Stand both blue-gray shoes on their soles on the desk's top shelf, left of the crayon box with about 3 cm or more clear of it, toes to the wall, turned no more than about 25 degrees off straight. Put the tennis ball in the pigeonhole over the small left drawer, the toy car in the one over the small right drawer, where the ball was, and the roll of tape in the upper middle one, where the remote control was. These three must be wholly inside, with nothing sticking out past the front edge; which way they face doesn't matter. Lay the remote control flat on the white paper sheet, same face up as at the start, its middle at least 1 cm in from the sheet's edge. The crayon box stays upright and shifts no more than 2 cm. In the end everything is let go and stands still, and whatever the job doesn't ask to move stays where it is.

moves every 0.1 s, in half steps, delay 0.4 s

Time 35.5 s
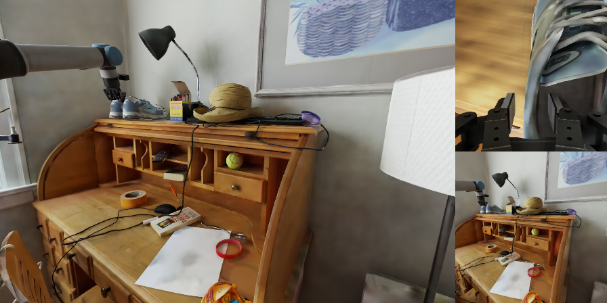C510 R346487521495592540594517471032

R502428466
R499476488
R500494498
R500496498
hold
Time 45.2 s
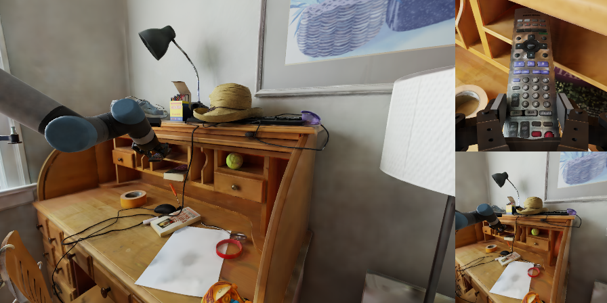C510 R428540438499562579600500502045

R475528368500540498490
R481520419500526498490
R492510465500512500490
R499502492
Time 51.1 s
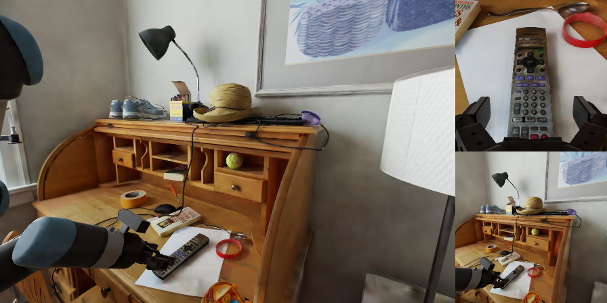C510 R460595366546561564581500441076

R597394571521508478500
R589382584527506477500
R574378593529504475500
R555378599533500478500
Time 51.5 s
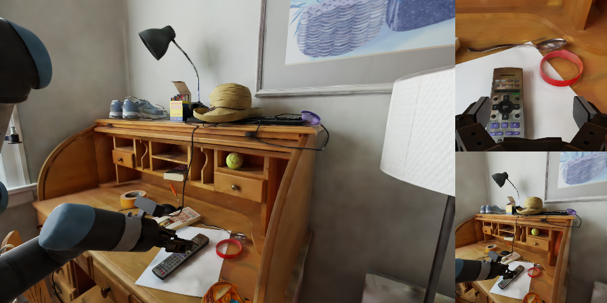C510 R474584372556553564577496436076

R537384597532496479500
R524396591530494483500
R511414580526494485500
R503436563521494490500
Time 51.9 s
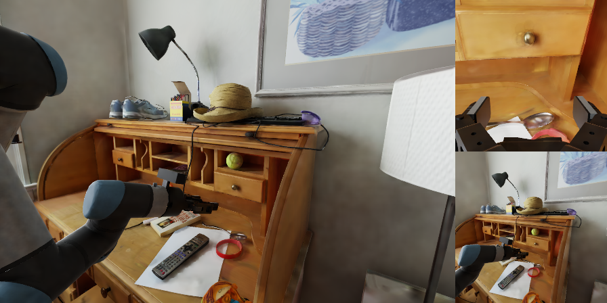C510 R489562387565532569574495433076

R500462538513494493500
R500488516506498499500
R502502504
R502506502
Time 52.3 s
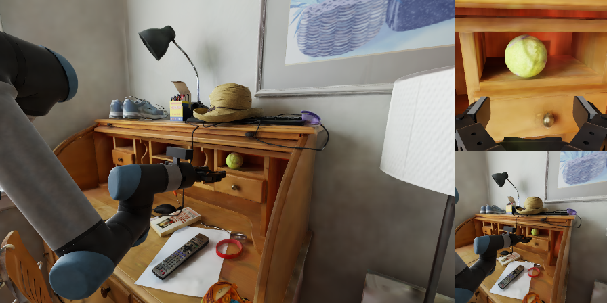C510 R493543403565511575576499435076

R502506502
R502506502
R502506500
hold
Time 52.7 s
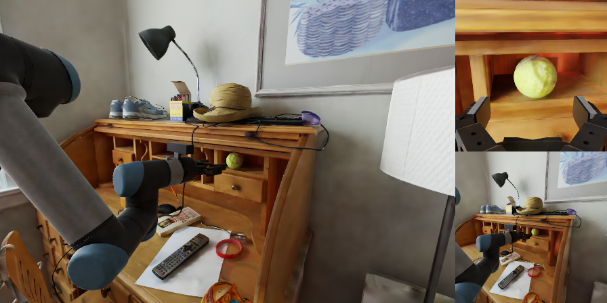C510 R493539406564507576577500436076

hold
hold
hold
R522500519
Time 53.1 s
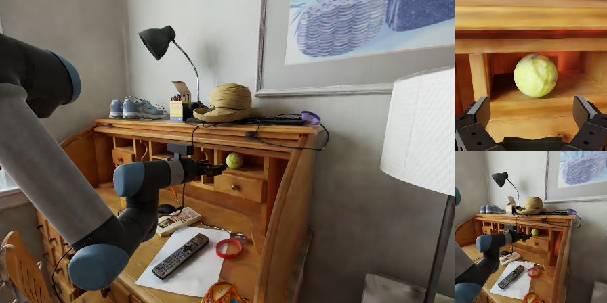C510 R493540406564507576577500436076

R569502564
R605502606
R591502605
R546502557
R510502517
hold
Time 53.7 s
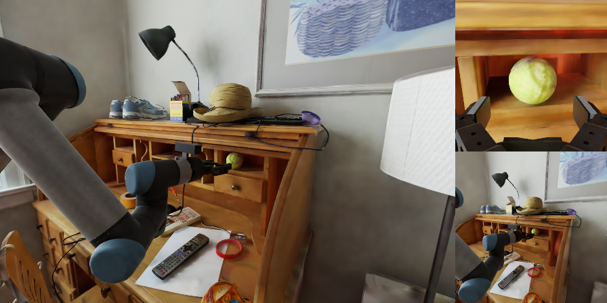C510 R501540413564507576577500436076

hold
hold
R500500500500500500460
R500500500500500500460
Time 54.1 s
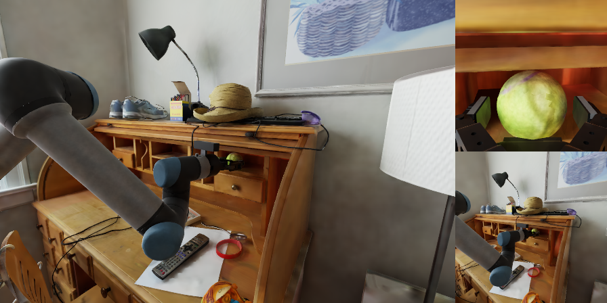C510 R509540423564507576577500436076

R500500500500500500460
R500500500500500500460
R500500500500500500460
R500500500500500500460
hold
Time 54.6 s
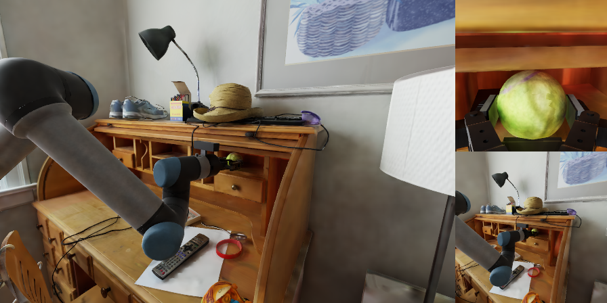C510 R509540423564507576577500436060

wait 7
R500498500
R500496500
R500494500
R500490500
R498490498
R496492496
R495492493
R493490491
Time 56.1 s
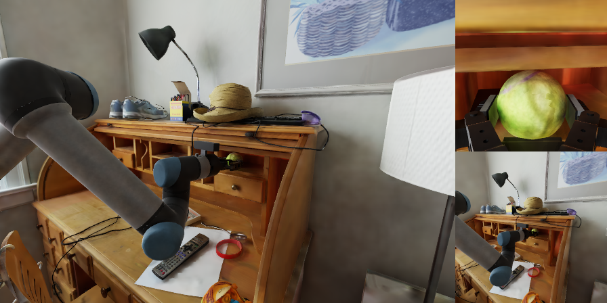C510 R509540423564507576577500436060

R489492489
R488492485
R488490485
R490488485
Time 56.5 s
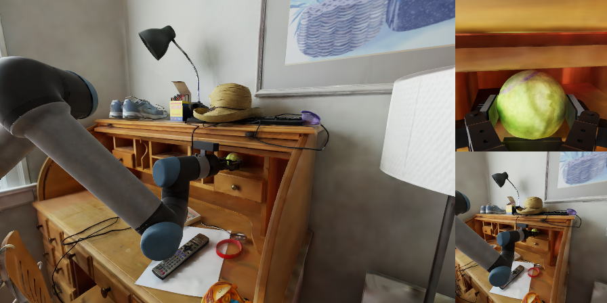C510 R509540423564507576577501436060

R489488487
R491488487
R493488491
R493488491
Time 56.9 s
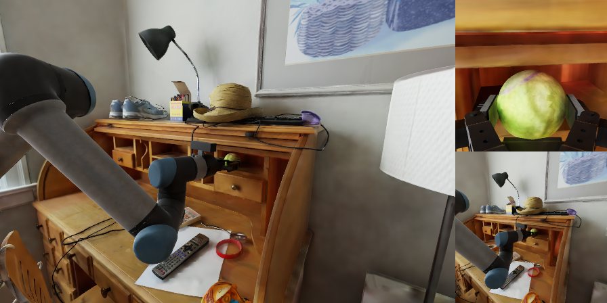C510 R507540420564507576577501436060

R493488491
R493488491
R493488491
R493488493
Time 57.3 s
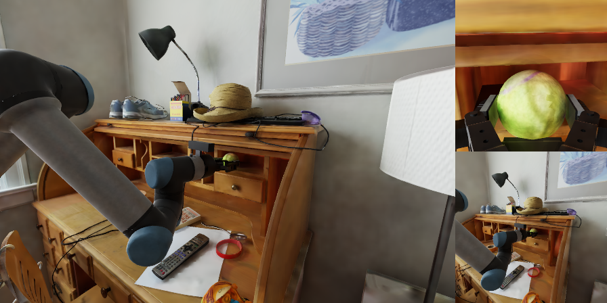C510 R506540419564507576577501436060

R495488493
R495488493
R495488493
R495488493
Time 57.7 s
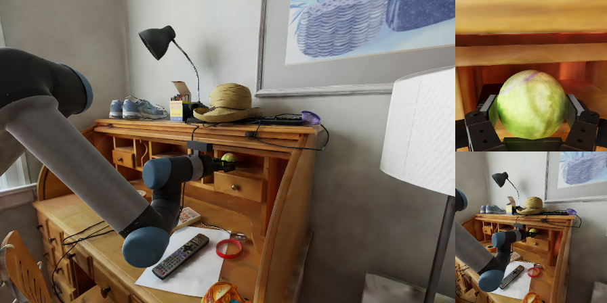C510 R505539417564507576577501436060

R497488494
R497488494
R495488493
R495488493
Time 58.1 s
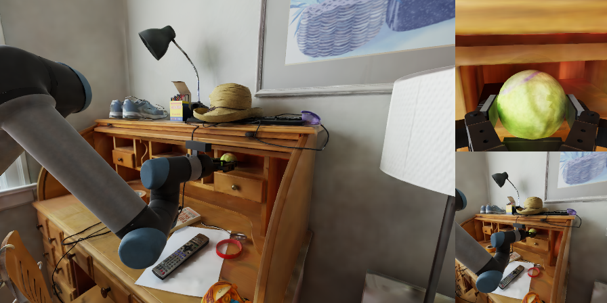C510 R504539417564507576577501436060

R495488493
R494488495
R494490495
R496490496
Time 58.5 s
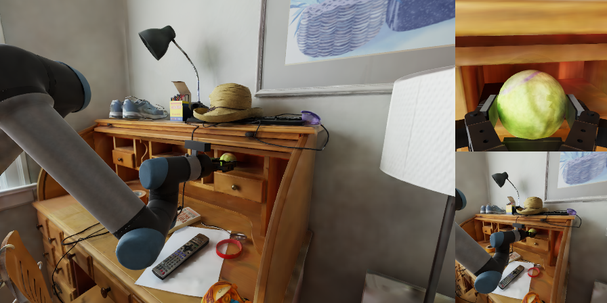C510 R503539416564507576577501436060

R498490496
R498490498
R498490498
R498492498
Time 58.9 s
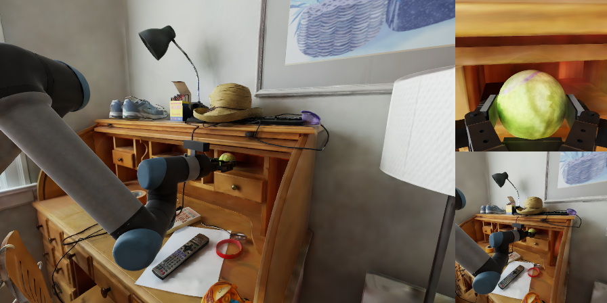C510 R503539415564507576577501436060

R500496498
hold
hold
hold
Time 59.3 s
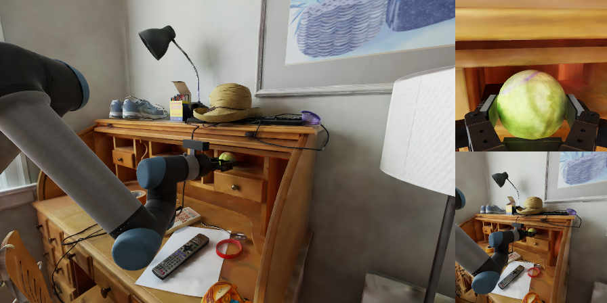C510 R502538415564507576577500436060

R493500493500504500490
R468500476500518500490
R433498448500538498490
R400494422500552496490
R382488406500556496490
R383486410502548496490
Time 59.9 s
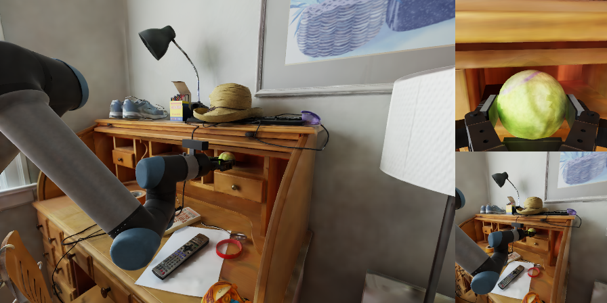C510 R501538414566507575575500434060

R415488436502534498490
R459494471502516498490
R491498495
hold
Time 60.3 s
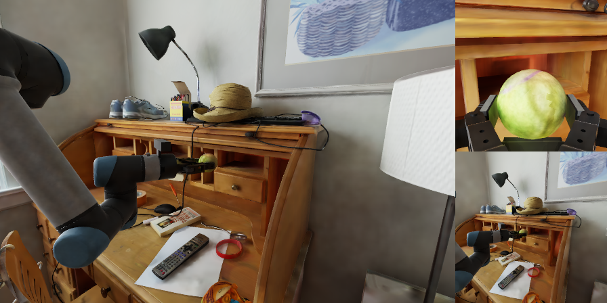C510 R484537400585505552552499415060

hold
hold
hold
R484502516
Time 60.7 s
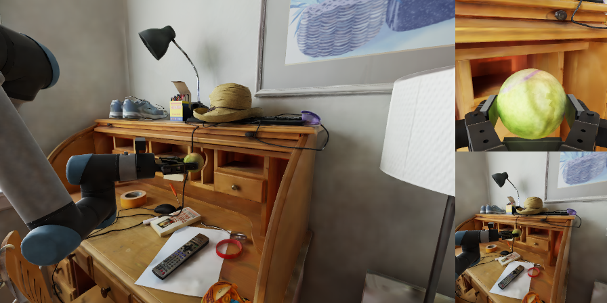C510 R476535394591504542542499409060

R437504557500494500490
R371506608500490500490
R307504637500484500490
R265500637500484500490
R248498611502482498490
R262494576502484498490
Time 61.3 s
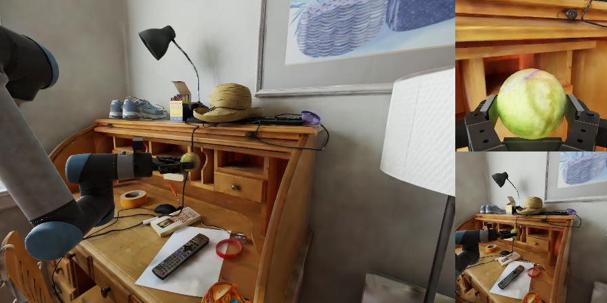C510 R469536400590504544544499410060

R304494542502486498490
R373494518500492500490
R443496506
R486496498
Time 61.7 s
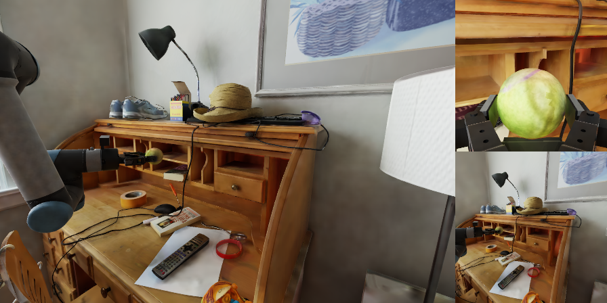C510 R428537423585504553553500415060

hold
hold
hold
hold
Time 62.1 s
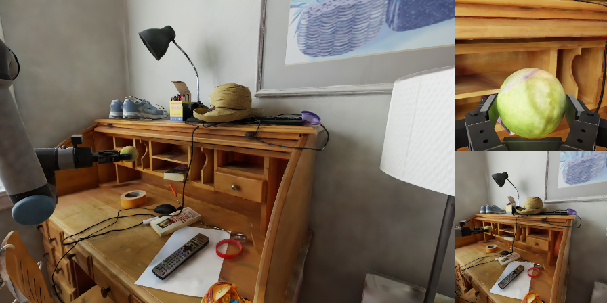C510 R406536427582504557557500418059

hold
R496500518500496500490
R482504570500488498490
R456508642502476498490
R418514708502466498490
R374514747500458500490
R328514760500456498490
R377510665500472500490
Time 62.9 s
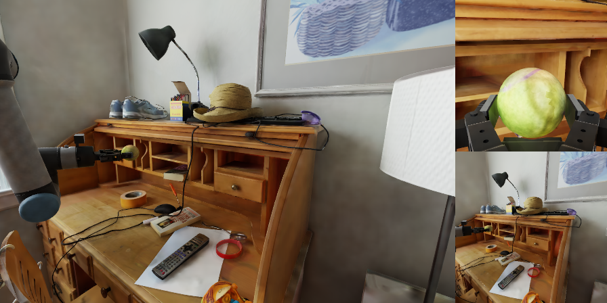C510 R404536434579503561561500421059

R360510649500474500490
R341508643500472500490
R301506663502466498490
R364508597500478498490
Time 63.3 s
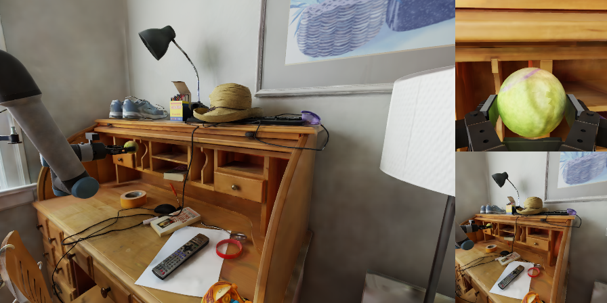C510 R381537477562501579579500438059

R437508541500492500490
R485508510
R500508502
R500508502
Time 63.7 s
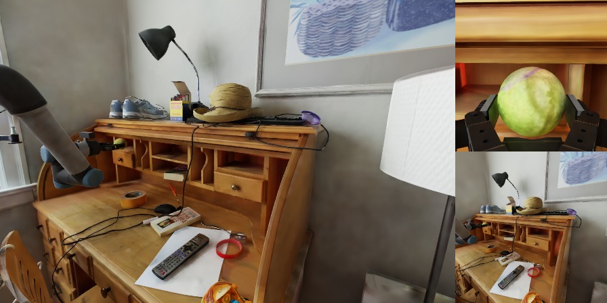C510 R352537502547500588588500453059

R500508502
R500508502
R500504502
hold
